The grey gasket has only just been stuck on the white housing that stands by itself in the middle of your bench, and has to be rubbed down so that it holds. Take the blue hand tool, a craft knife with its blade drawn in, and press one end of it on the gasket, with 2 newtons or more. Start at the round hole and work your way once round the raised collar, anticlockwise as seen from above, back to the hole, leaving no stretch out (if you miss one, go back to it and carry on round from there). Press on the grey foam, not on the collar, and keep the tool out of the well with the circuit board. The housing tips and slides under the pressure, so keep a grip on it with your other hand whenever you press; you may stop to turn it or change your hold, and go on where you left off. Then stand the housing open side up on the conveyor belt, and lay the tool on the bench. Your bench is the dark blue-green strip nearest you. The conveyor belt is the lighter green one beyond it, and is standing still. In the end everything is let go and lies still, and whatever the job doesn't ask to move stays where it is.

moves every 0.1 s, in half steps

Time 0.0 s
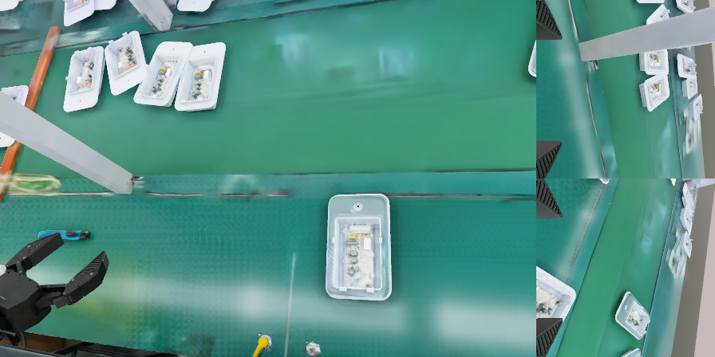C562 R562642276478556580596497528108e518621161 L366650295528560575593501464108e359605163

R488500503498490502500 L490500503502492496500
R474500505496478504500 L482500504503484492500
R471500507496474502500 L478502505503482490500e503488492
R473502507498474502500e552474494 L478502505501482488494e489480493
R470504505498474504500e552472494 L476506501499482488494
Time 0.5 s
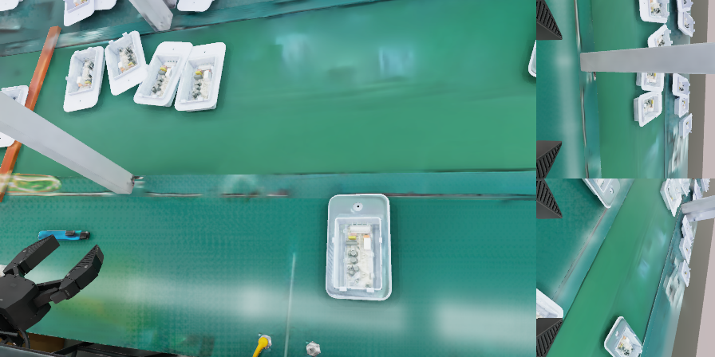C562 R556641277464555575590499544108e525618161 L363650296524557579597495475108e360604162

R474508503496474502500 L476504503499482490494
R470506505498474502500 L476502505499482488493e492488497
R470504505500474502500 L476500505499482488495e477480497
R470504505500474504500 L476506499497486490500
R473504507502474502500 L478506503497486490500
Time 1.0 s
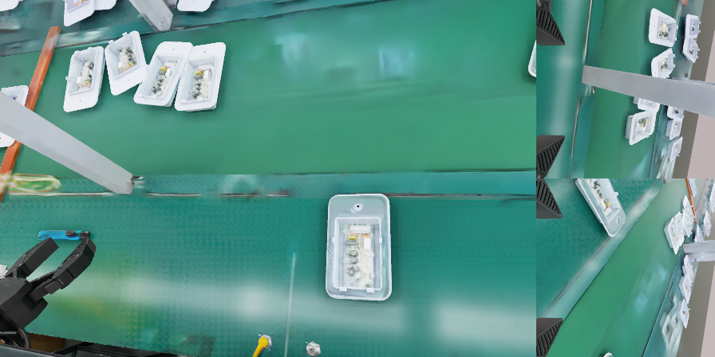C562 R548643278445555562575502566108e536615164 L357651297517556581598483491099e359602162

R471502507504474502500 L476504505497484490500e482488502
R470504505502474502500 L478500505497486488500e472476501
R470504505502474502500 L480508498495488489494
R470504505504474502500 L476506501495486491494
R472504505506474499500e536484518 L478504505495486491495e474480503
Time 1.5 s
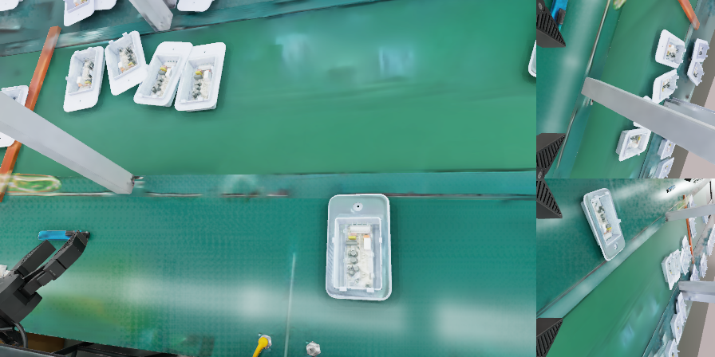C562 R540643280431552550558499581108e542615170 L352651299512557582596473505095e356601163

R472506505506474499500e538480518 L480502504495488491495e464470504
R472510501504474500500 L484508498493490491500
R470508501504476500500 L482506500495488493500
R470506505506476499500 L482504504495490493500
R470506505508474497500e539478526 L484502504495490491500e471478507
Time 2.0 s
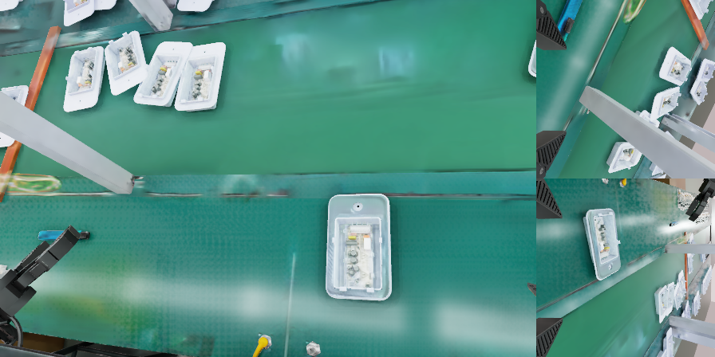C562 R533644281422551536538493592108e550613175 L348651300509559580592465516092e351599164

R472506505508474497500e543472525 L482502504495490493500e466472506
R474512499506474497500 L486508498493492493495
R472512499506476497500 L488506499495492493495
R472508503508476497500e532480531 L486504502495492495500
R472506503507476495500e538474532 L486504504495492495500e479488509
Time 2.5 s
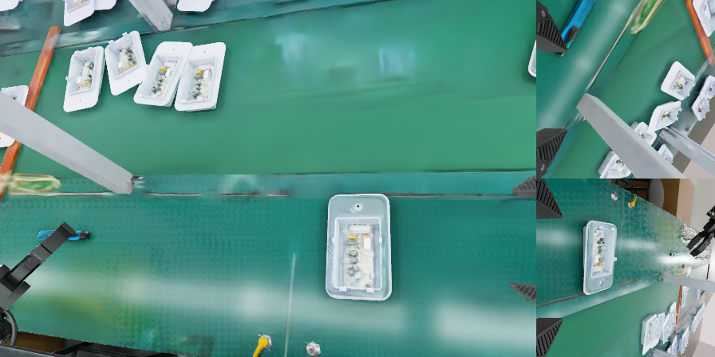C562 R526646281417551522517485597108e558609183 L345652300507562578588460524088e347596166

R472512499507474493500 L486502504495494495500e477484509
R472510501507476495500 L488506499493494493500
R472510503507476495500e526480537 L486504500493492495500
R472510501509476493500e531472539 L486504502493492495500
R474510499509476493500 L490502503495494495500
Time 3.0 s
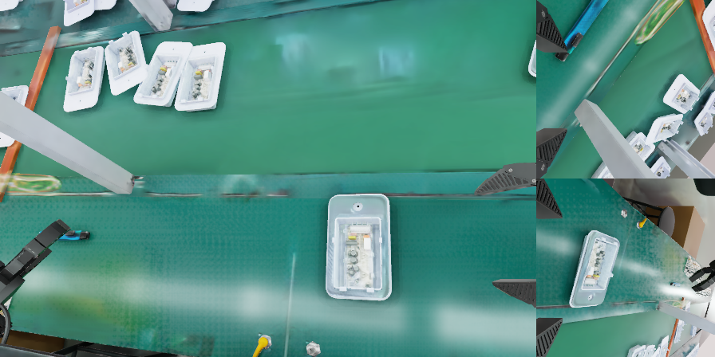C562 R519648281416554509497478597108e564605191 L343653300506566575584456532088e343594167

R474510499509476493500 L488502501495494495495
R474510501509476493500 L488502501495494495495
R474510503509476493500e521478544 L486502504495494495495
R474510503509478491500e523472544 L488502503493494495500
R476512499509476489500 L486502502493492495500
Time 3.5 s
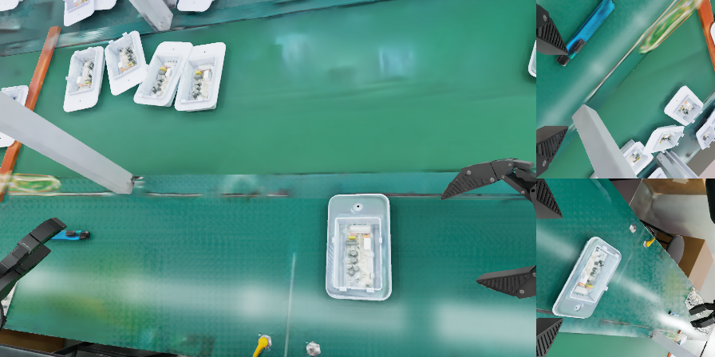C562 R513650282419559497475471592108e568602201 L341654301506569572580454538083e340594170

R474510499509476491500 L488502503493492495500
R474508503509478491500 L486504504493492493500
R472508503511478491500e506494538 L484502504493492493500
R472508501511478493500e508488535 L482502502493492495500
R478510499509478489500 L484502504493492493494
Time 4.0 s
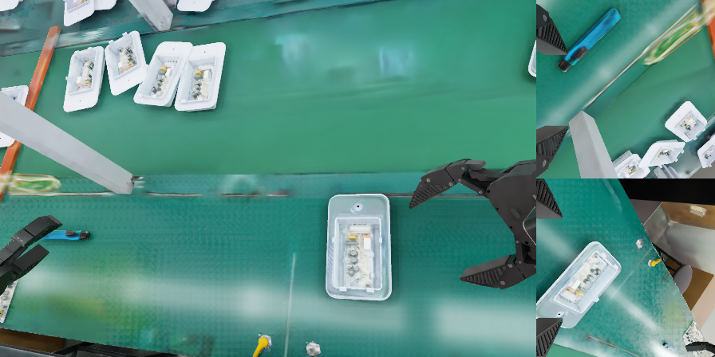C562 R506654281427567486452466581108e568602210 L338655301506574567573451548082e336593173

R476512501509478489500 L482504504491490491494
R474506503509480491500 L482502504491490493495
R474506503509480491500e500496532 L483502506489490493495
R474510501511478489500e502490536 L481504506487488491500
R480510500509482489500 L483502506491490493500
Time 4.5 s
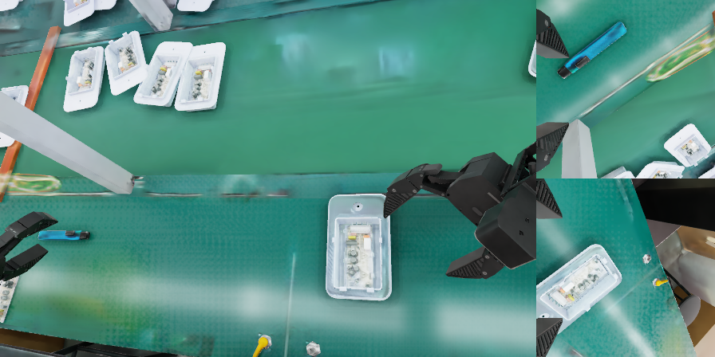C562 R500656281438576479435465568108e567603218 L334656302506580560564451559076e331592177

R478508501507482489500 L480504504489488491500
R476510499509478487500 L478506503485486490500
R478506501507484491500e501490530 L481504506487490493500
R478506501507484489500e504484532 L481504506485488492494
R484512498508478483500 L476506505482484488494
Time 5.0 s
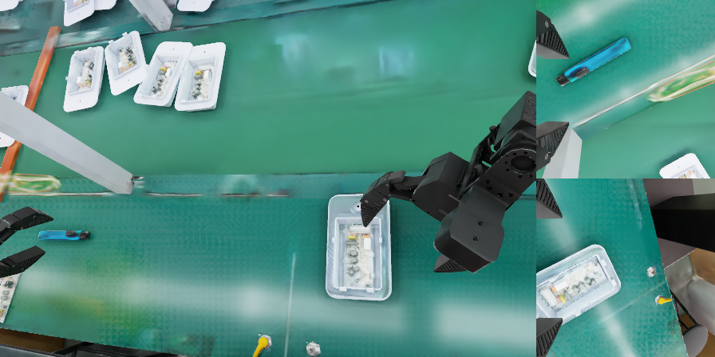C562 R495659281451583475422470554108e566604225 L330657302507587549553455572073e326591184

R480506498505484491500 L481502506489490493495
R478506501505486491500e497492529 L480504504487488493495
R480512500507482487500e496488535 L478508505481484490500
R480510498508480485500 L475508507477484491495
R478510501506480485500 L475506507479484490500
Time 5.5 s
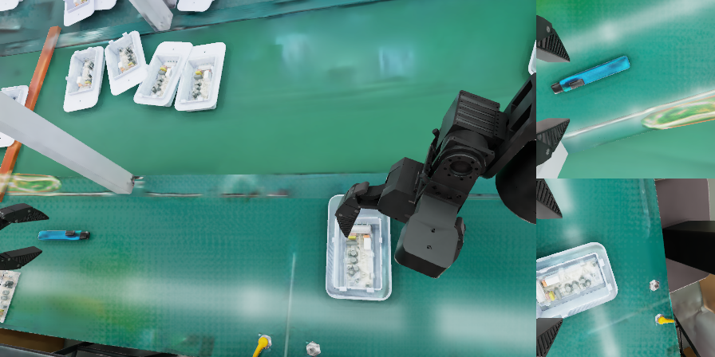C562 R490662281464590474411477540108e564604233 L325659303510593534539465585067e320589192

R482504500503488492500 L481502506487488495500
R484504500503490494500e499484528 L482504504487490495500
R488508499505486489500e500476532 L486506504483488494500
R490508499505486487500 L482504504485488496500
R488506499505488489500 L486506504487490493495
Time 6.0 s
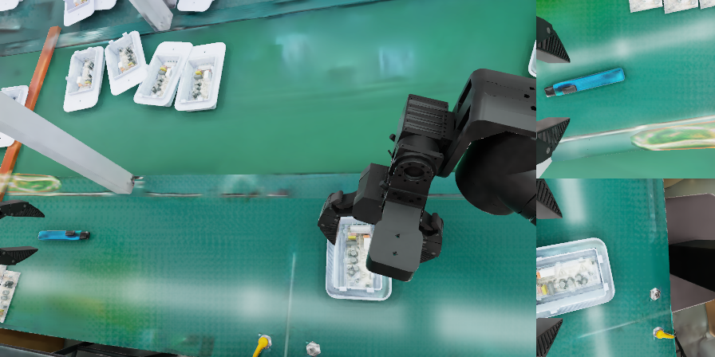C562 R487664281475593473406483529108e561603239 L322660304512597523529475592065e317588200

R488506497503490492500 L486506502485490494495
R488506497503490492500e497482529 L486506504485490496500
R490506499501492494500e501472530 L488504503490492497500
R496504500503492492500 L490504501492492497500
R496504500503492492500 L492504501490492497500
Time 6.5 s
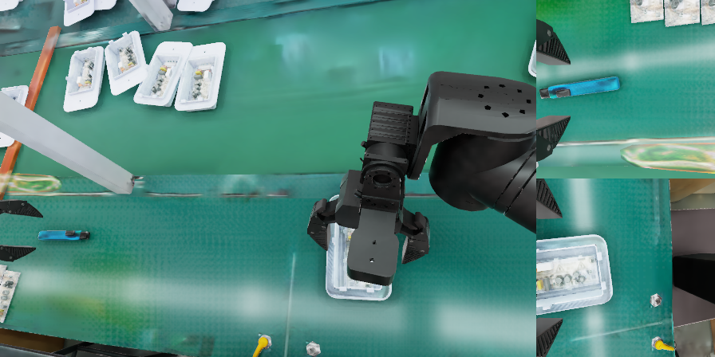C562 R484665281483595474403489521108e560601245 L319662304514598513521484597061e314586207

R490504499501492494500 L492504501490494497500
R492504499501494494500e497478527 L492504503492494497500
R492506499501494494500e499470528 L490504501492492497500
R500502502501494494500 L492504501494494499500
R496504500502494496500 L492504501494496499494
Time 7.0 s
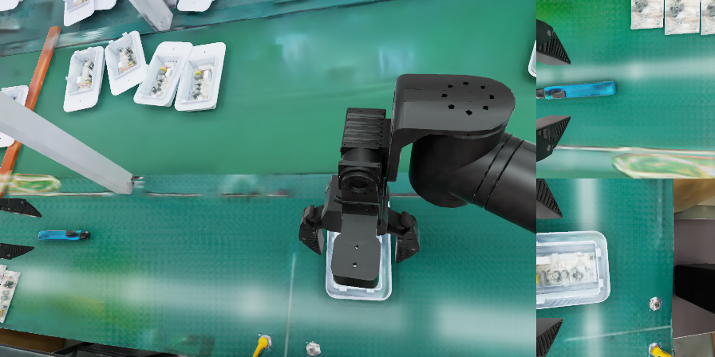C562 R482666280489596474402493516108e558598250 L317662305515599508516490598061e313585211

R496506500501494494500 L494504501492494499495
R494506499501492494500e493478525 L492502503490494499500
R492504499501492494500e493470529 L494502501490494497500
R496502500503492492500 L492504501492494497500
R492504499503494492500 L492504501492494499500
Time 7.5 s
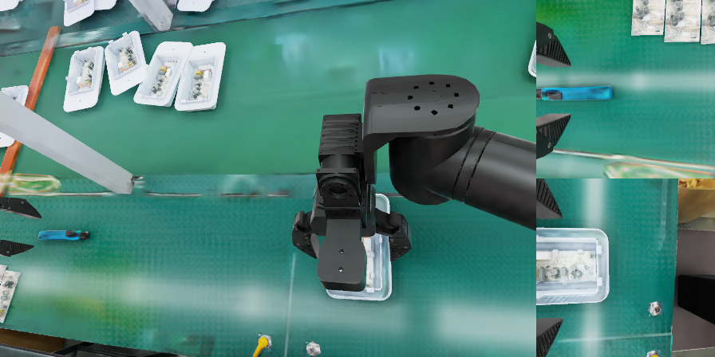C562 R481667280495597476401498510108e556595255 L316663305517599500511498599057e312584216

R496504498 L494502501494496499500
Re499486510 Le502510502
Re501486506 Le502510498
R504500502
hold
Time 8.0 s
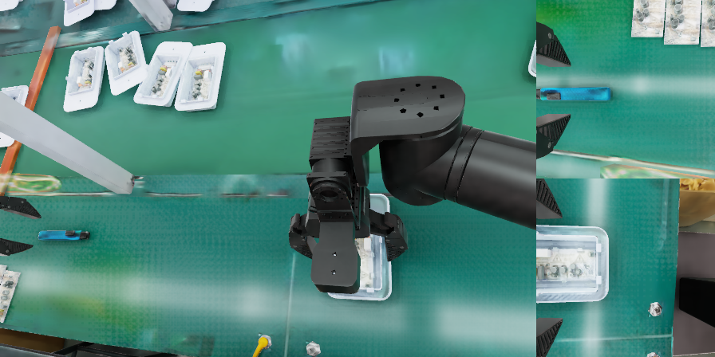C562 R480667280498597476400500509108e555593257 L315663305517598498509500600057e312585218

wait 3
R502506502 L498512502500500500495
R505514505 L496524504500500500495
R505518505 L496526504
R502522502e499486510 L498528502500500500490
R500524500e497484512 L498530502500500500491
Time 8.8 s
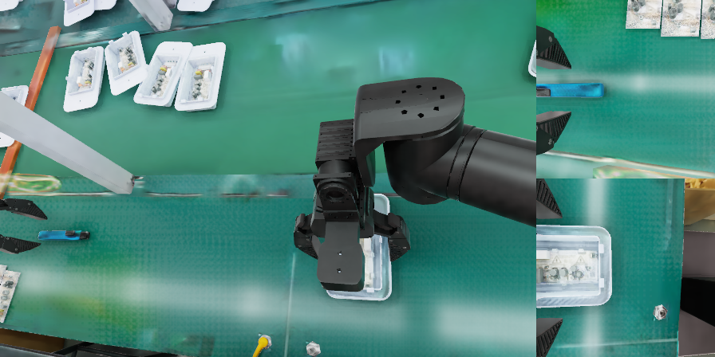C562 R481671281498597476400500509108e555593257 L315669306518598499509499600049e312585220

R504524504 L498532498498500500493
R502524504 L498530500e503514508
R500518500 L500522498e504518504
R500522498 L500522502500500500494
R498526498 L500526500500500500494
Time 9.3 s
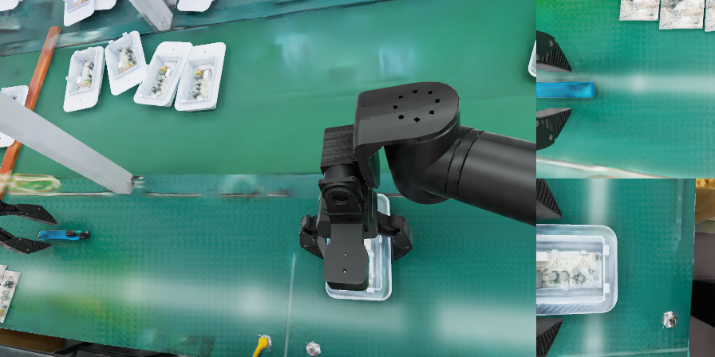C562 R482677282498597477400500509108e554593258 L314675306518598499509500600043e312587222

R498524496e495498509 L500522498500500500495
R498518496e495494509 L500516500500500500495
R500514502 L500514500e504518502
R498508502500500500460 L500508500500500500461e504518498
R498502498498498502460 L502506498500500500462
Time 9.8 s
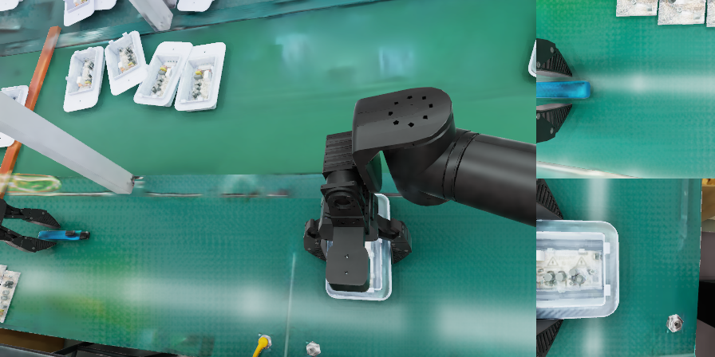C562 R482680282498597476400500509103e553593259 L314677306518598499509500600026e313588222

R498500498498498502460 L500502498500500500469
R498500498500500500460 L500500498500500502481
R498502498500500500460 L500500498500500502481
R498502498500500500460 L500500496498500500481
R500498498 L500490498
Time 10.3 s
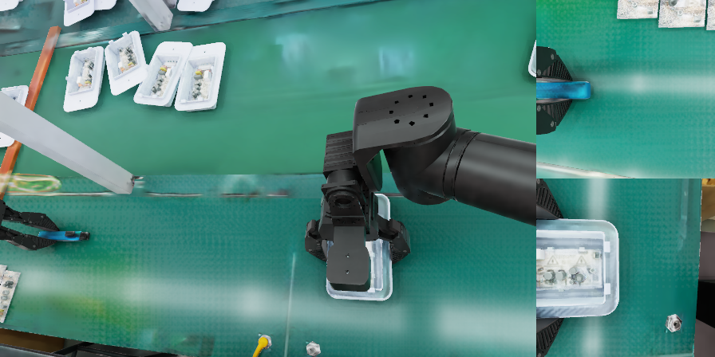C562 R482680282498597476400500509101e553593259 L314677306517598498509500600020e313589221

R500494498 L500480500
R500494498 L500480502
R500494502 L502482502
R500492504 L502482500e503512492
R500492504 L502482502e503512492
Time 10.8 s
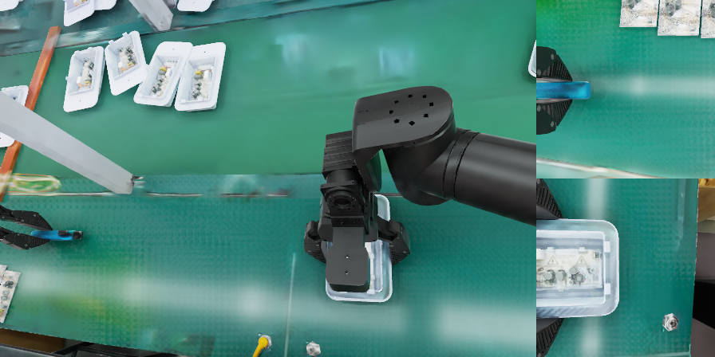C562 R481679281498597475400500508101e554593259 L314672306518598498509501600020e313590220

R500494502 L504482504
R500494502 L502484502
R500494504e501486506 L500484502
R500494504e501484508 L500486502
R500494504 L502488502
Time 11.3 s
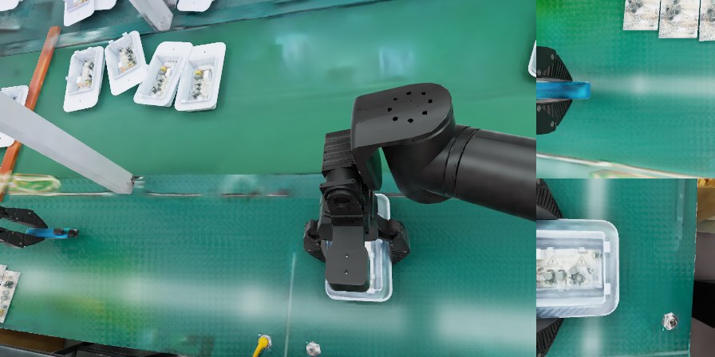C562 R482679281498597476400500509101e554591260 L314669306518598498509501600020e313590219

R500496502 L502490502
R500496502 L502490502
L502488502
L502488502
L502490502
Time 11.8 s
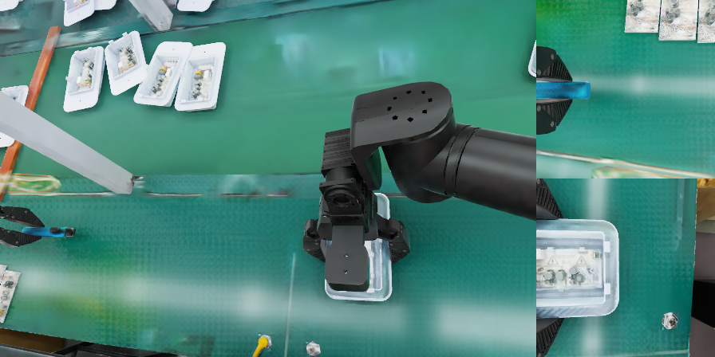C562 R481678282498597476400500509101e554590260 L314667306517598498509501600020e313590219

R500498502 L502490502
R500496500 L502488502
L502488502
L502488502
L502490502e498488498
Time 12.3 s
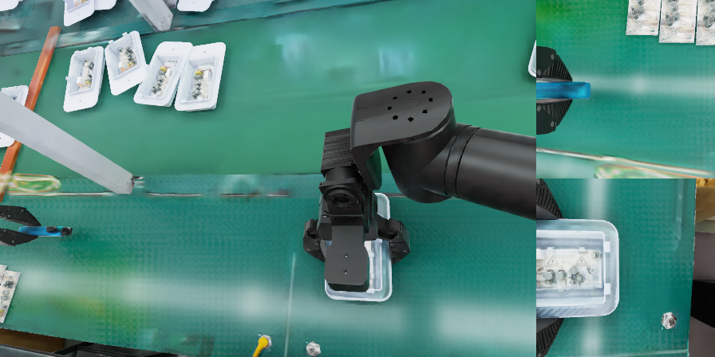C562 R482678281498597476400500509101e554590260 L314664306518598498509500600020e313590218

L502492502e496486498
Re499490506
Re499490506
hold
hold
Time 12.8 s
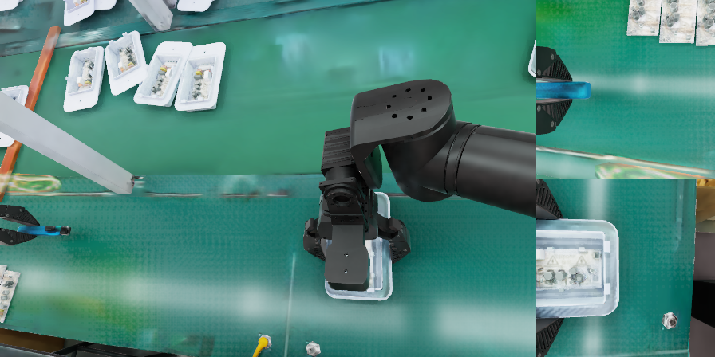C562 R482678282498597476400500509101e554589260 L314664306518598498509500600020e313589218

hold
hold
hold
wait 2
R493498507500508500490 L510494501508506503490
R483498512500518500490 L520488502517512504490
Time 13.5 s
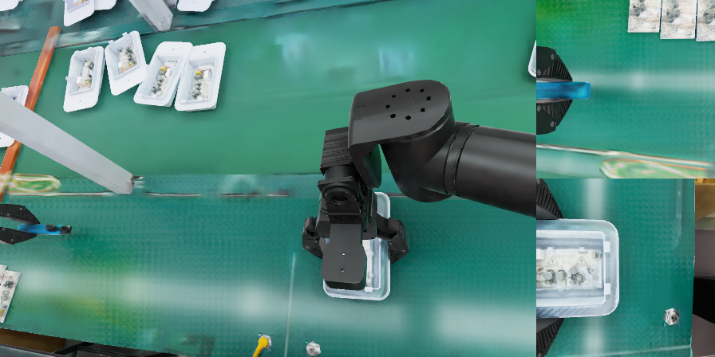C562 R481678282497597476401500513101e554589260 L315663306516599502512496599020e313589216

R480498514500522500490 L526488499519514504490
R487498508500512502490 L516492498512508503490
R489498507500512502490 L516492498512510503490
R485498512500518500490 L520488500517514506490e504494469
R482498514500522500490 L526488497517514506490e506492465
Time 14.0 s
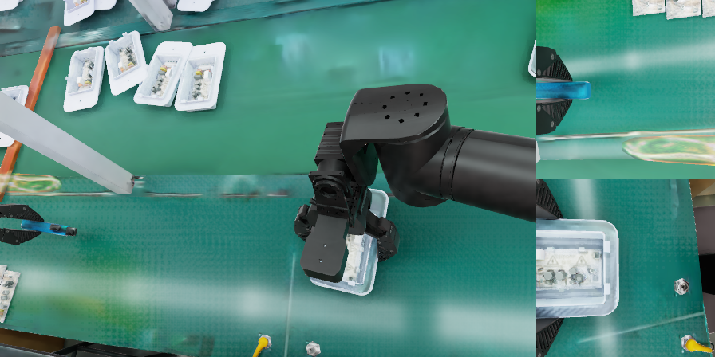C562 R477677285493597477404500529101e554590260 L321660307514598515523482596020e315591208

R487498510500514500490 L513494494508508503490
R489498507500512500490 L514494496510508503490
R485498512500518500490 L520488500515512506490
R479498512500520502490 L526488497517516506490
R487498508500512502490 L516492500510510503490
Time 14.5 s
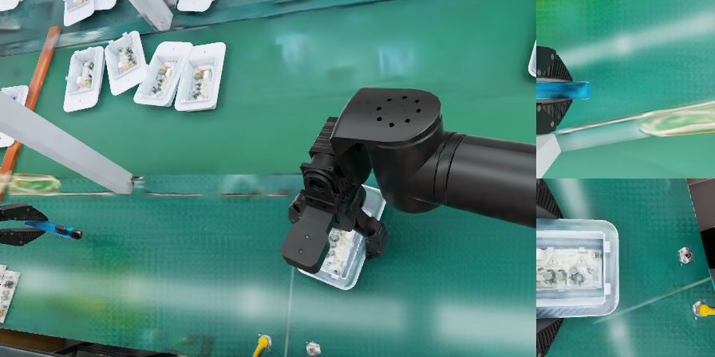C562 R473677288490597478410500543101e553591260 L326657307512596525533473590020e318592201

R489498507500512500490 L514494498510508503490e504494481
R485498512500518500490 L520490500515514504490e507494475
R479498512500520502490 L525490493515516506490
R487500508500512500490 L516494496510508503490
R489500507500512500490 L518492498510510503490
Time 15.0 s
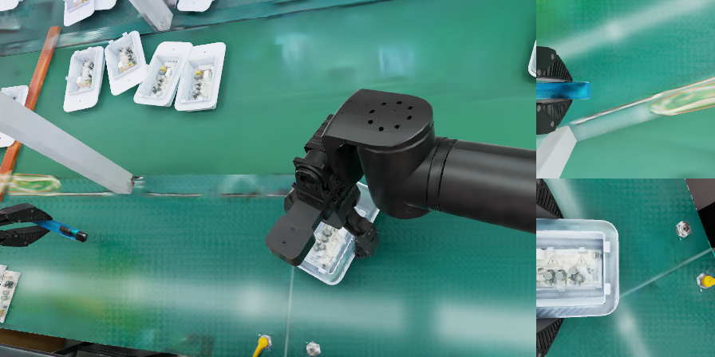C562 R470677290487597479416500555101e553592260 L331655307512593535543464583020e320592196

R485500512500516500490e496516496 L520490500515514506490
R481498512500518500490e494520497 L526490499515516506490
R487498506500512502490 L516494496508510503490
R489500507500512502490 L516492498510510503490
R487500514500518500490 L520490500515512504490
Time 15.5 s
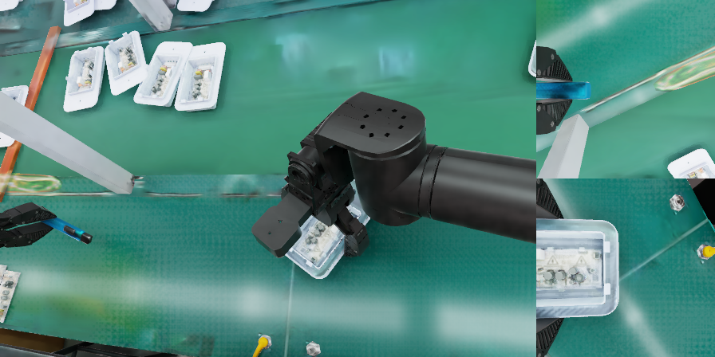C562 R467677293484597481425500566101e551595260 L336652307513589544554456572020e322593191

R483500512500518500490 L526490497515516504490
R487498508502510500490 L516494496508510503490
R487500508500512500490 L514494498509510505490
R485500512500516502490 L522492499513514507490
R481500512500518502490 L528490497515516504490
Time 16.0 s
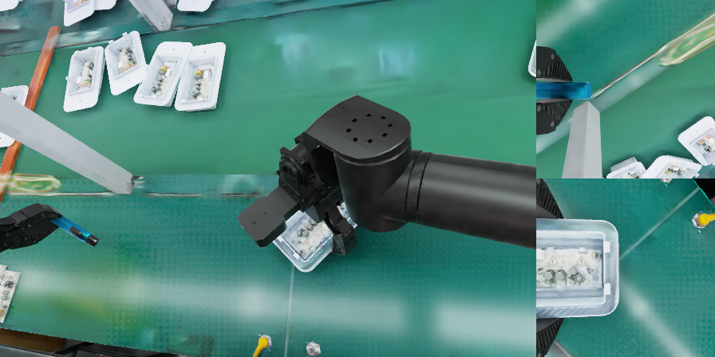C562 R463677296482597484435500576101e549597261 L342650307515584552564451560020e325594187

R489500507500512500490 L518494498510510503490
R487498506500512500490 L514494500510510503490
R485500512500516500490 L522490499513514505490
R481500512500518502490 L526490497515516506490
R487500508500512502490 L518492500511510505490
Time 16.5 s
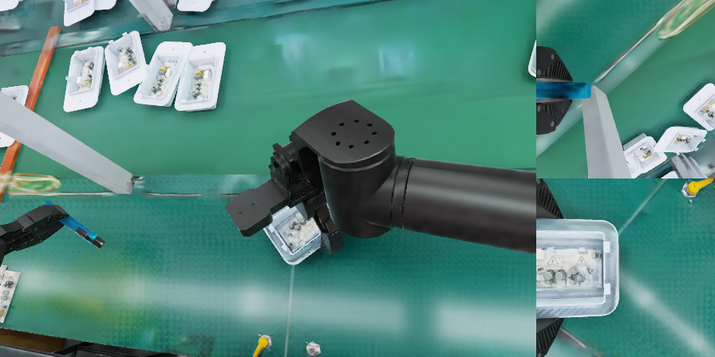C562 R460678298480597487446500584101e547599262 L347648307519578559572448546020e329596183

R487500508500512500490 L518494500508510503490
R485500512500516500490 L524492499513516505490
R481500512500518502490 L528492497515516504490
R487500508500512500490 L518492500508510503490
R487500508500512500490 L518494500508510503490
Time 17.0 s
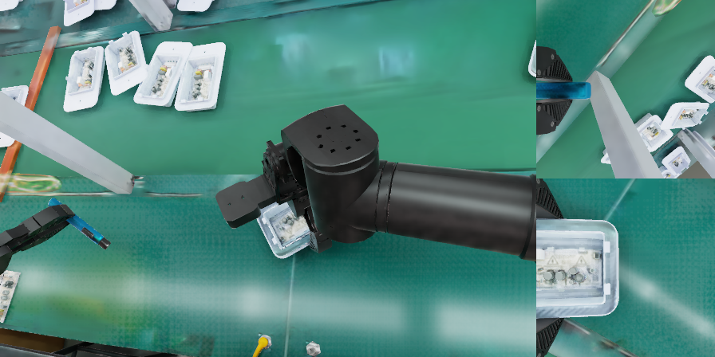C562 R457678301478597489457500590101e544601263 L353646306523573564578447532020e331598181

R483500512500518500490e482522498 L524492499513516505490
R481502512500520502490e480526498 L528492499513516505490
R484502504500512502490 L516494500508510503490
R494504503 L518494498508510503490
R498508502 L524494497511514505490
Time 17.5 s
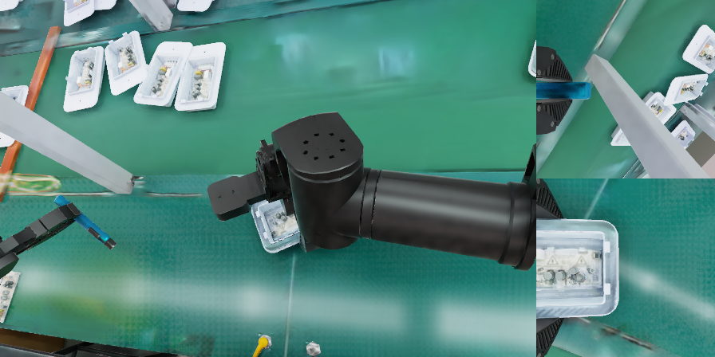C562 R454679303477597492467500594101e541604263 L359644306529568568583447517020e334601179

R500510502 L526492499512516503490
R500510500 L526494499512516503490
R500508500 L526494499513516505490
R500506500 L524494499510512503490
R500504500500500500514 L524494499508512503490
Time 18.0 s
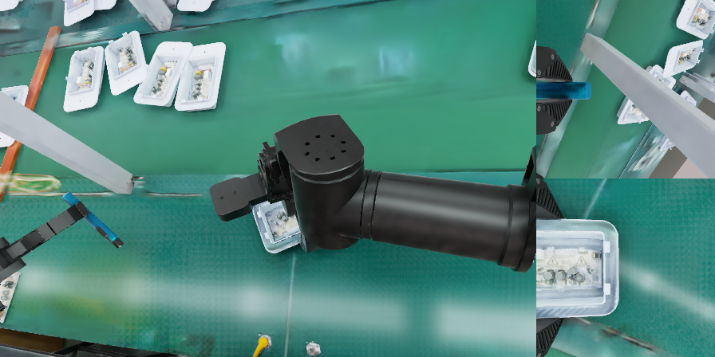C562 R454680303477597492467500594101e540605263 L365642306537561570586449499020e336603178

R500502500500500500508 L528494497510516503490
R500502500500500500507 L524496497508514503490
L522498497508512503490
L528494499512516503490
L524494499510512501490
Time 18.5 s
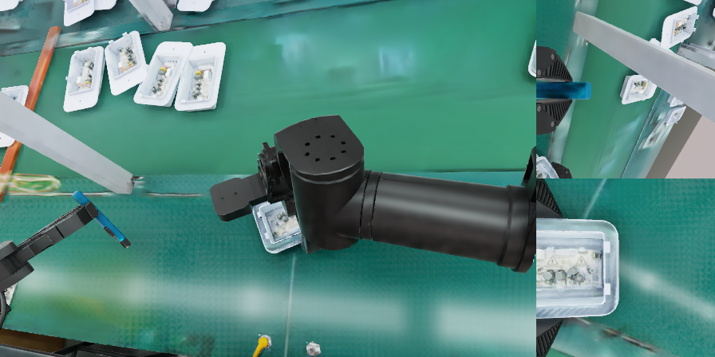C562 R454681303477597492467500594108e540605263 L371641305545556570586453483020e338605178

R502498502 L522496499508512503490
R500496502 L526496499510516503490
R502496500 L528494499510514503490
R502484500 L528496499510514503490
R502472500 L530496497510516503490
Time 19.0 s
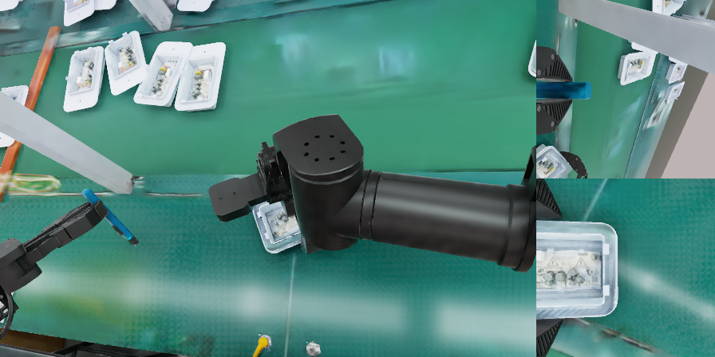C562 R454680302477597492467500594108e540605263 L377639305551551569585457469020e338605178

R500466504 L530496497510516503490
R500478504 L520498498506512501490
R500478502499502506500 L518500498504510502490
R500472500497502510500 L518500500506510501490
R500468502498502514500 L522500497508512501490
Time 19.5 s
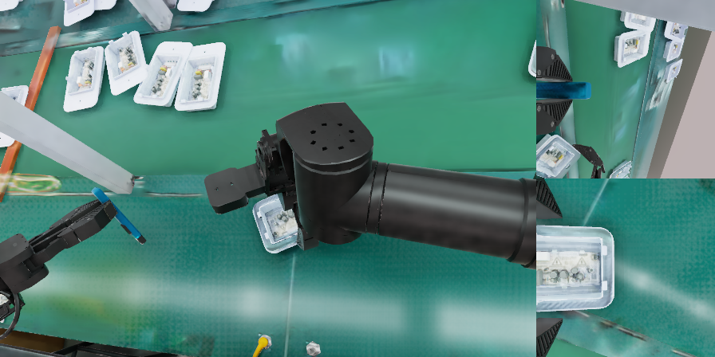C562 R454672302472596491467499595108e543603262 L384638305559546566580462454020e337605179

R498468502498504514500 L522500497508512501490
R500474502497504512500 L518502498506510501490
R496474500496504515500 L520502498506512501490
R494474501496504517500 L524500497508516501490
R494472501496504519500 L528500497508516501490
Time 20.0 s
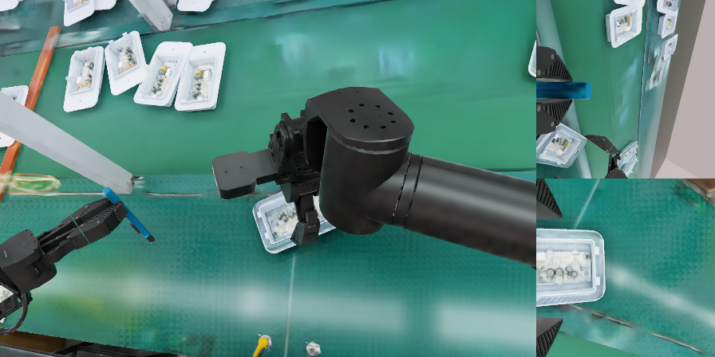C562 R452665302459590489470498595108e547604258 L390637304567542561574467442020e335605182

R496476500496504517500 L524500499508514501490
R496480500496504517486 L524500499508514501490
R492482501496504519486 L524502499508514501490
R494482501496506519489 L528500499510516501490
R496484500496506517494 L524500499508514501490
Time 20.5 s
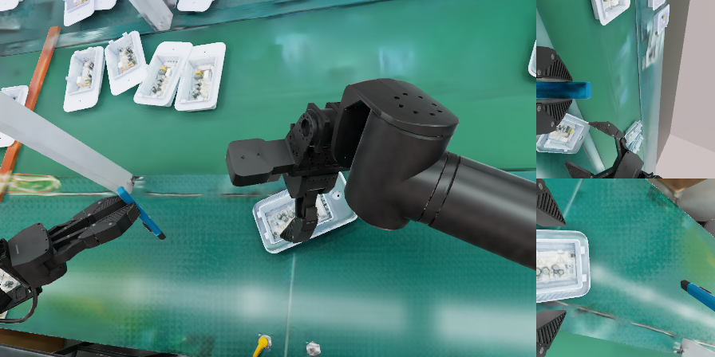C562 R449660302444582487473497596095e551606252 L397636303575538555565473429020e332605186

R494486501496504517487e505520475 L524502497508514501490
R492488501496504517488e503520473 L526502497508516501490
R490490499494504519491 L528502499508516499490
R492490499496504517500 L524500499508514499490e497516523
R496492500496506517489 L526502499508514499490e499516522
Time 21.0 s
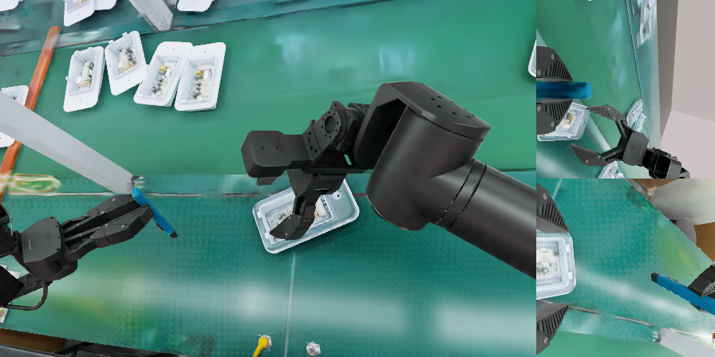C562 R447657302433573486476497597084e551610247 L403636302581535547556478420020e329607190

R492490499494504519489 L528500501510516499490
R492494499494504517491 L528502499510516499490
R492494501496506517500 L524502499508514499490
R492492499496504517489 L526502497508514499490
R492494499496504517490 L528502499508516499490
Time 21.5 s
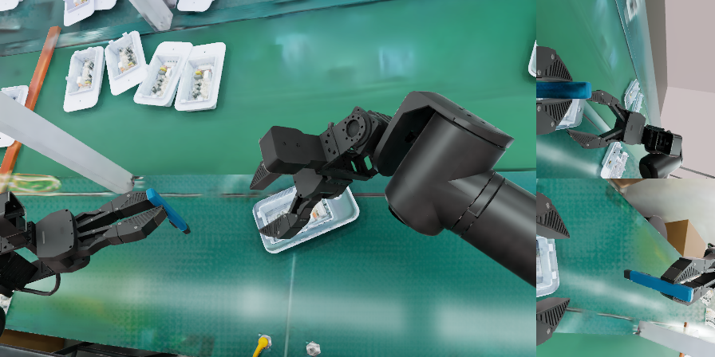C562 R444655301421560486480497598069e552613242 L411635301588530536542486410020e327609198

R490496501496504517492 L528504499508516499490
R490496499494504517500 L526504499508514499490
R494498501495504511500 L514504500504508498490
R496498500497502508491 L512504501504508498490
R492494499497502512491 L516504500506510499490
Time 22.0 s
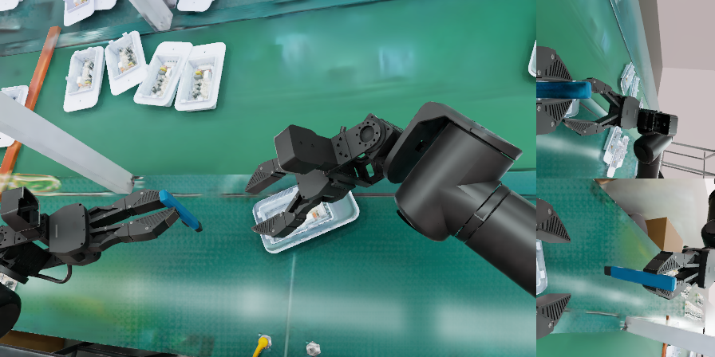C562 R441653301414549486483498599060e551616239 L417636300592527528532490406020e326611204

R492496499497504512493 L520504500506510499490
R494498499497504510500 L518504500506510497490
R494498501497502510500 L516504500506508497490
R494498501497502510500 L514504500504506500490
R496498500497502508500 L510502499502506500490
